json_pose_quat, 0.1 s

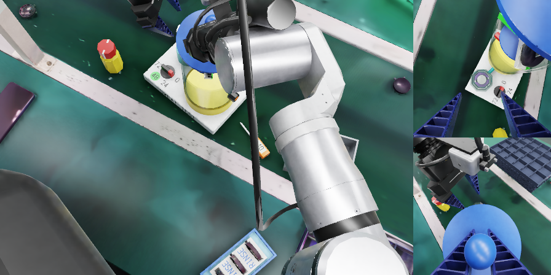R 463 243 254, 21 70 -69, 95 -30 -1, 23. L 465 357 161, 30 -41 -86, -81 -59 0, 65. Camera 188 -68 869, 21 24 -95, 75 -66 0
{"right": {"position": [0.463, 0.243, 0.254], "rotation": [0.237, -0.741, -0.542, -0.317], "gripper": 0.023}, "left": {"position": [0.465, 0.357, 0.161], "rotation": [0.119, 0.861, -0.435, 0.234], "gripper": 0.065}}

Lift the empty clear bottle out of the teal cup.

{"right": {"position": [0.463, 0.242, 0.253], "rotation": [0.224, -0.749, -0.544, -0.306], "gripper": 0.000}, "left": {"position": [0.465, 0.356, 0.161], "rotation": [0.119, 0.861, -0.436, 0.233], "gripper": 0.066}}
